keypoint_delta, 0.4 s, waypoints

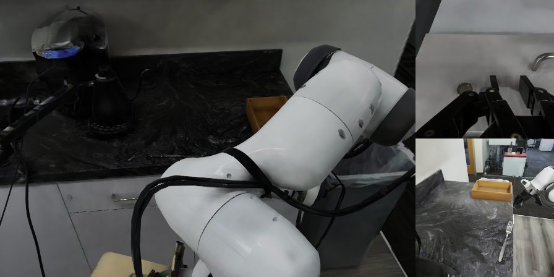R 260 870 853, -6 85 52, -99 0 -11, 32. Camera 976, 0 63 78, 100 0 0

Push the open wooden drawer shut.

R500498506505498502496498502
